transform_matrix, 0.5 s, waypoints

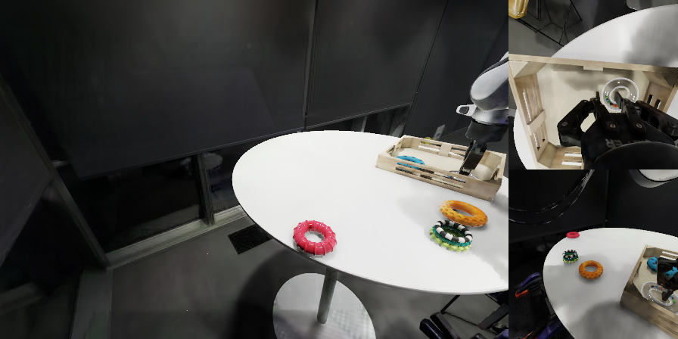R 447 -306 24, 0 0 -100, -26 96 0, 40. Camera 282 555 372, 77 -42 -47, -50 -87 -4
matrix: -0.965 -0.263 0.002 0.447 -0.263 0.965 -0.002 -0.306 -0.002 -0.002 -1.000 0.024; gripper: 0.040

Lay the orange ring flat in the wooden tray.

matrix: -0.966 -0.257 0.004 0.445 -0.257 0.966 -0.001 -0.296 -0.003 -0.002 -1.000 0.067; gripper: 0.045
